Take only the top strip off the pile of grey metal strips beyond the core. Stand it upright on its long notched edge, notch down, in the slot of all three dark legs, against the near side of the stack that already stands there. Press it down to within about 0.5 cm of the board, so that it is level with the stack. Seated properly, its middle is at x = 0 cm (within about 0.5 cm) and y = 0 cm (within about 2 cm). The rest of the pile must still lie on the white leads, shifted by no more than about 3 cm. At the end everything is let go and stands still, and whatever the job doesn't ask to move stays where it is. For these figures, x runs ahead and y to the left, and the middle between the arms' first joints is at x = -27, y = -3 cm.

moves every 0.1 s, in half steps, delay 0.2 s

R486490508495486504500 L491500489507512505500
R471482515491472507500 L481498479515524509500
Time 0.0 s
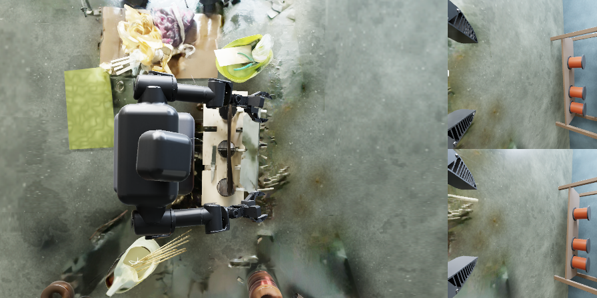C589 R566968186580559510511501401094e436903177 L570965299581556485481500402095e438904314

R467476516491466507500e490478421 L480494475517528509500e514488566
R465478520492466509500e498476420 L480494472516528510500e521486568
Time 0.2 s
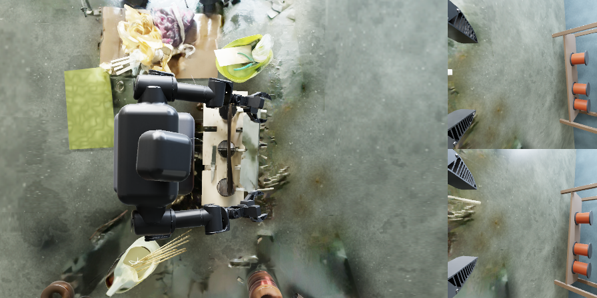C589 R564967187578560514518500402094e436902174 L568966298579559482476503403095e439904317

R465478520489466509500 L482492474517530509500
R466476525489466509500 L483492470517530509500
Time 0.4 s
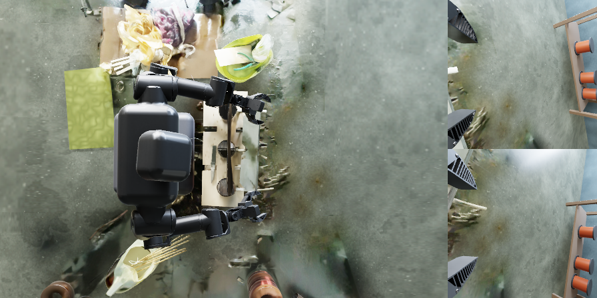C589 R561965189574563522530497405094e435900167 L566966295574564478466508406095e440902323

R465478520489466509500 L483494472517530509500
R467476519491466507500 L482492471516530510500
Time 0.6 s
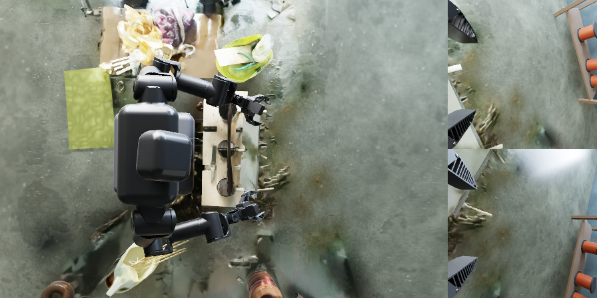C589 R557963191569567528542495409094e435897160 L563965293569568475456512411095e442901329

R469476519491468507500 L482494474516528510500
R469476519491468507500 L483492472517528509500
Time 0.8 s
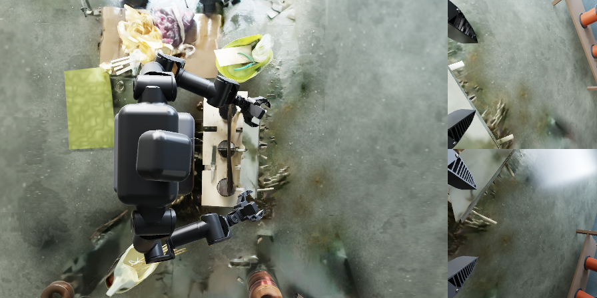C589 R553961193563570534553494415094e436895154 L561965290563572472446515417095e445900332

R468474521491466507500 L480492472517530509500
R468476518489466509500 L480492472517530509500
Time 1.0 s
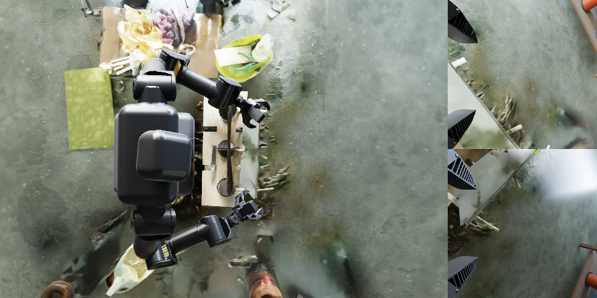C589 R550958195556573539563493422094e437892149 L559965288557577470437517424095e449898336

R468476518489466509500 L483494475517528509500
R468476518491466507500 L483494472516530510500
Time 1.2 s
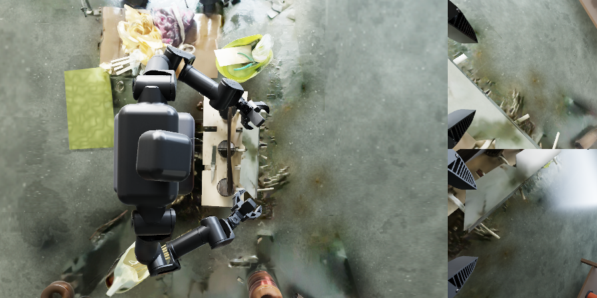C589 R546956197549576543572493431094e440888144 L556965285551581470429519432095e453896339

R468476518491466507500 L482494474516530510500
R468476518489468509500 L483492475517528509500
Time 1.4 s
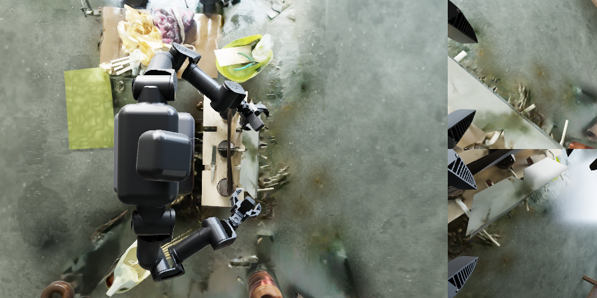C589 R542953199541579545580493441094e443885139 L554965282544584469421520441095e458895341

R468476518489468506500 L482492474517528509500
R469476519489466506500 L483492475517530509500
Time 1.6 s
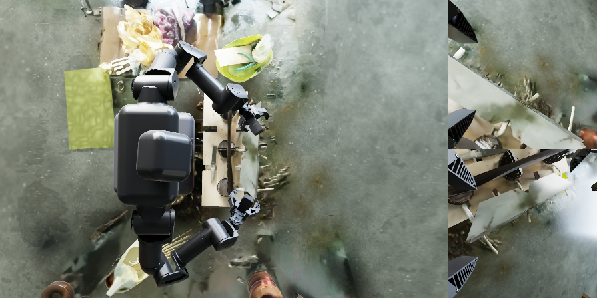C589 R539951201532582547587494451094e446882135 L551964280537588470415520451095e463892343

R470478517491468507500 L485494478516528508500
R477480513492474506500 L489496483513522507500
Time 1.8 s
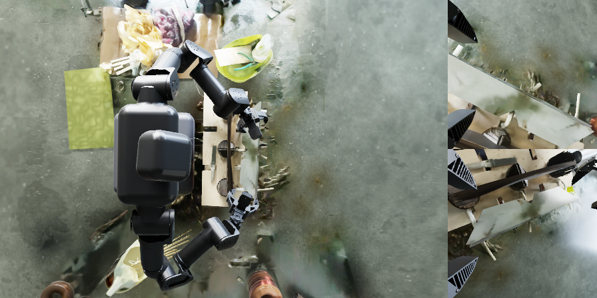C589 R535949203524585547592495462094e450879133 L549964277531591472410519462095e469890343

R482486509494480505500 L490498487512518506500
R491492507497488502500 L496498495507510502500
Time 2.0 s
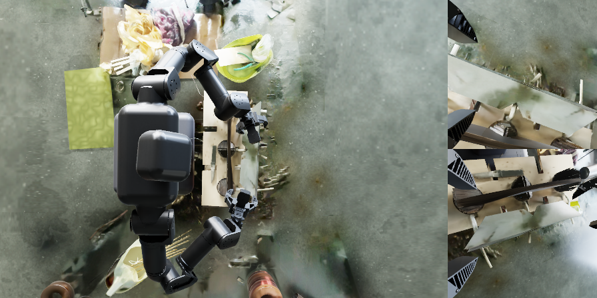C589 R532947204517587547596496473094e454876131 L547963275525593474406518471095e474888343

R491492505497490502500 L496500495505508503500
R488492504497490502500 L493500495505508503500
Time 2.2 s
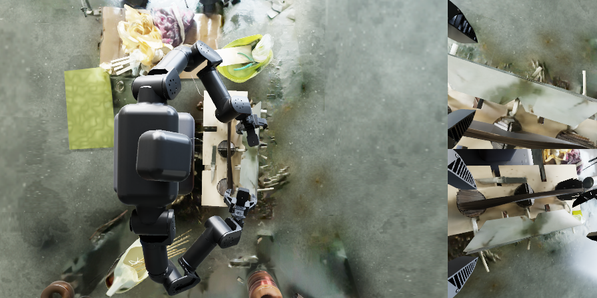C589 R531945205513588546598497479094e456875130 L546963274522595476404517477095e477887343

R489492506497490502500 L497498493507508502500
R489492506497488502500 L493498491505510503500
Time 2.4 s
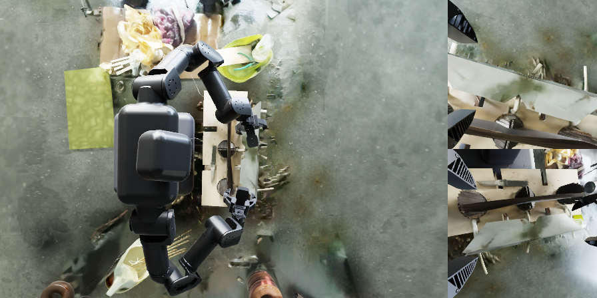C589 R529945206510588546598498482094e457874130 L545963273520595477403516480095e479886343

R491492505497488502500 L495498491505510503500
R491492505497490502500 L498498494507508502500
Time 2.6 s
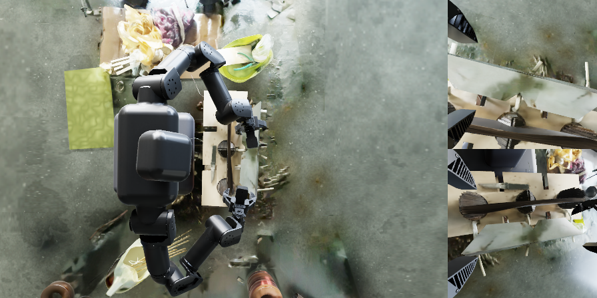C589 R528944206507589545599499486094e458873130 L545963272518596479403515484095e481885342

R494496502498494501500 L499498496504504502500
hold
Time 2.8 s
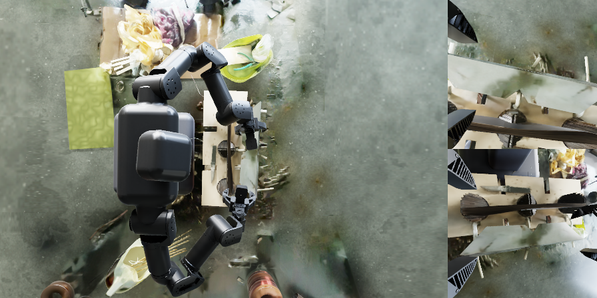C589 R527943207505589545600500490094e459873130 L544963272517597480402514487095e483885342

hold
hold
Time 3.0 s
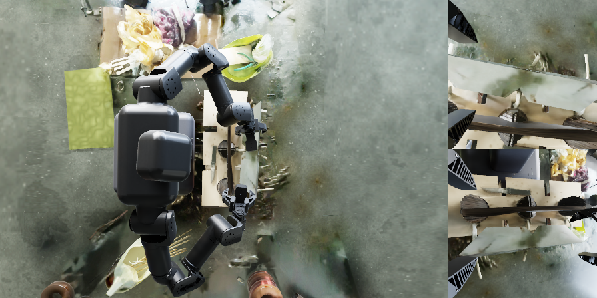C589 R527943207504590544600500492094e460873129 L544963271516597481402514489095e484884341

hold
L500514474507508499495
L502526448516514498495
L500520449513512497500
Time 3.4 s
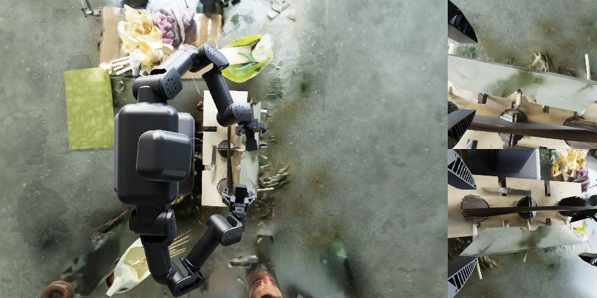C589 R527943207504590544600500492094e460872129 L544964271516597482402514489095e485884340

L503526456512510498493
L508540455513510497494
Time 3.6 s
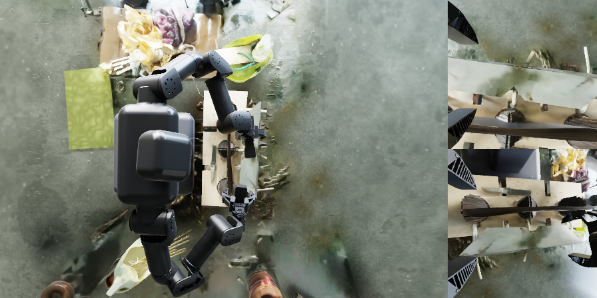C589 R527943207504590544600500492094e460872129 L544966265516598486401515495092e488885334

L503532459510510497500
L505538468509506498492
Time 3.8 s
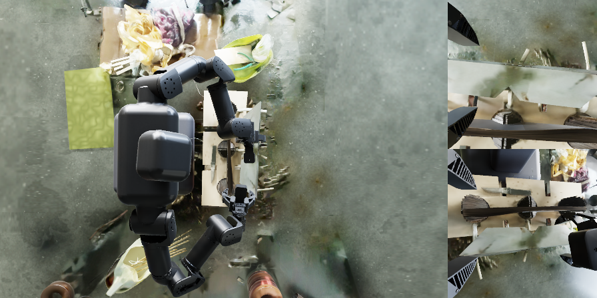C589 R527943207504590544600500492094e460872129 L544969260516598490401516499088e491886328

L510544471507504499494
L506542469506504498495
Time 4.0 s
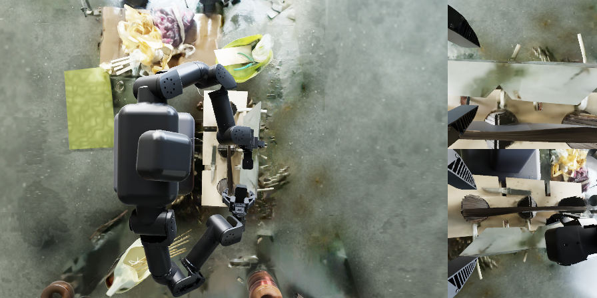C589 R527943207504590544600500492094e460872129 L544973256516598493401517503085e493887322

L504526486
L501524492
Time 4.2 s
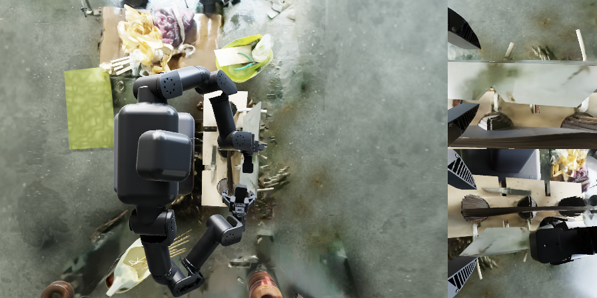C589 R527943207504590544600500492094e460872129 L546977253517598495402517505081e493888317

L505526496
L502526493
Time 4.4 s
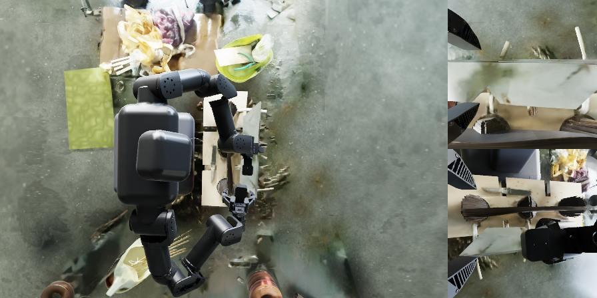C589 R527943207504590544600500492094e460872129 L546980251517598496402518505080e493889314

L501522494
L501518494
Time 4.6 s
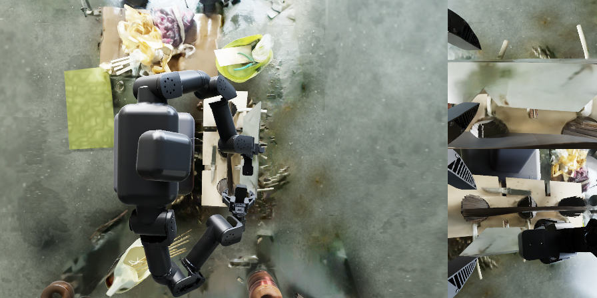C589 R527943207504590544600500492094e460872129 L546982251518598496402518506080e493889313

L502516496
L502514496
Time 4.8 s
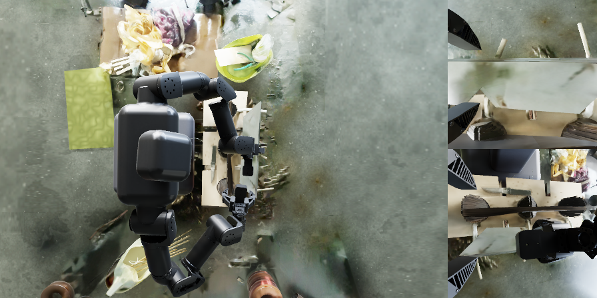C589 R527943207504590544600500492094e460872129 L547984250518598496402518506080e492890311

L502514496
L501514494
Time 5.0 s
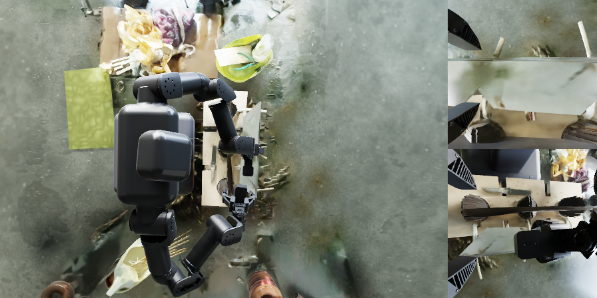C589 R527943207504590544600500492094e460872129 L547986250518598496402518505080e492890310

L500508497
hold
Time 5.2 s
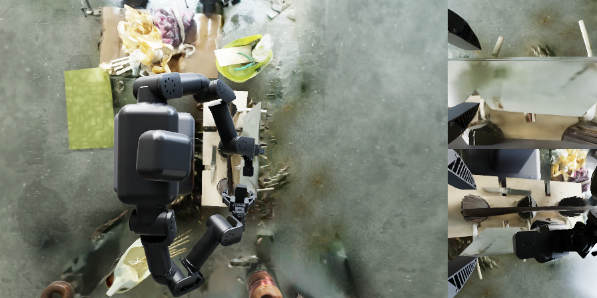C589 R527943207504590544600500492094e460872129 L547987250518598496402518505080e492890309

hold
hold
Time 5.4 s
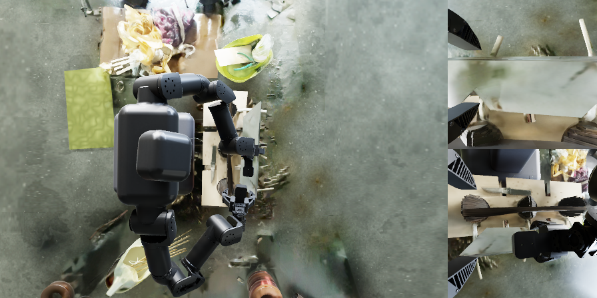C589 R527943207504590544600500492094e460872129 L547988250517598496402518505080e492890309

L499508498
L500514497
L500516497
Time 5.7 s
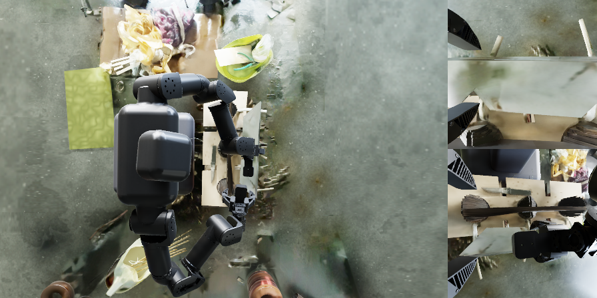C589 R527943207504590544600500492094e460872129 L547988250518598496402518505080e492890308

L502510499
L502510499
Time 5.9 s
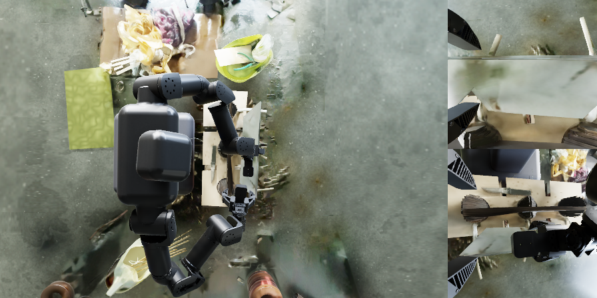C589 R527943207504590544600500492094e460872129 L547989249518598496402518505080e492891308

L502512499
L500508500
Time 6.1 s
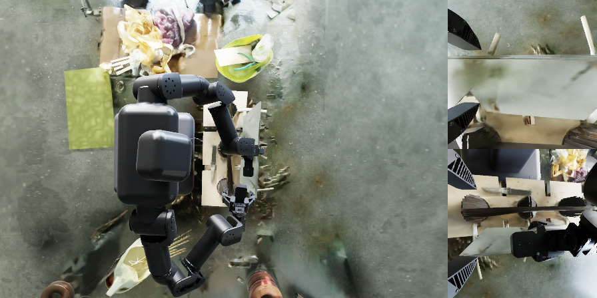C589 R527943207504590544600500492094e460872129 L548990249518598496402518505080e491891307

L500504500
hold
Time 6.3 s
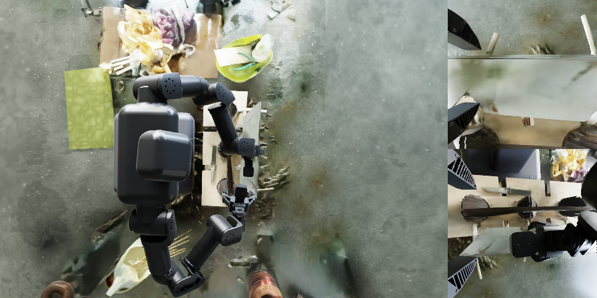C589 R527943207504590544600500492094e460872129 L548991249517598496402518505080e491891306

hold
hold
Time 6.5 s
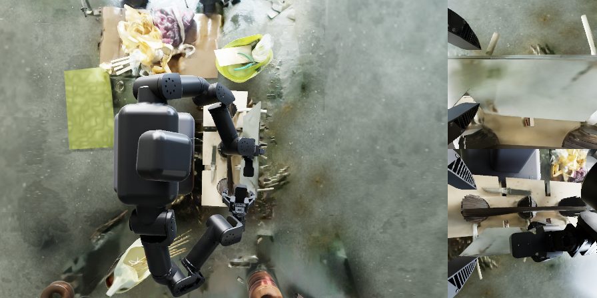C589 R527943207504590544600500492094e460872129 L548991249517598496402518505081e491891306

hold
L500498503503502500492
L502494506503500500492
L503492507503500500487
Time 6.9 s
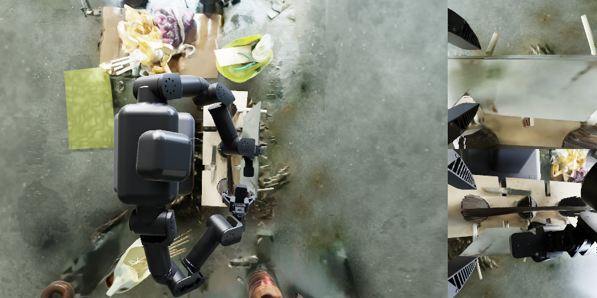C589 R527943207504590544600500492094e460872129 L548991249517598496402517505080e491891306

L506492508503500498489
L507492509503500498486
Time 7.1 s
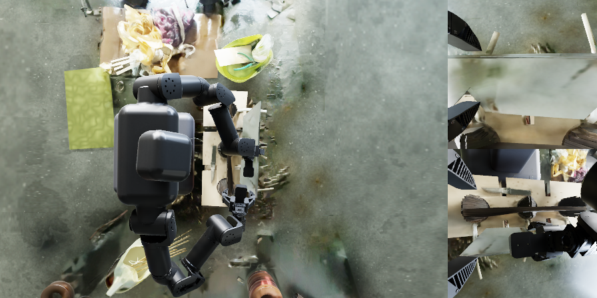C589 R527943207504590544600500492094e460872129 L548991249516599497402517506076e492891306

L507492509503500498489
L510492510503500498486
